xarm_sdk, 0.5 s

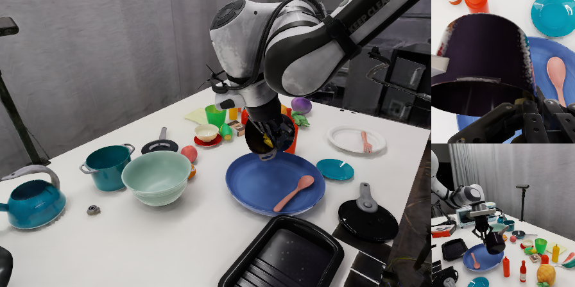R 570 37 128, -10 -44 -89, -98 22 1, 7. Camera 295 572 492, 57 -63 -53, -76 -65 -4
arm.set_servo_cartesian([570.4, 37.3, 127.9, 179.6, -27.1, -102.5])
arm.set_gripper_position(64)

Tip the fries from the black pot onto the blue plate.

arm.set_servo_cartesian([530.1, 53.7, 93.4, 179.9, -50.5, -94.5])
arm.set_gripper_position(0)
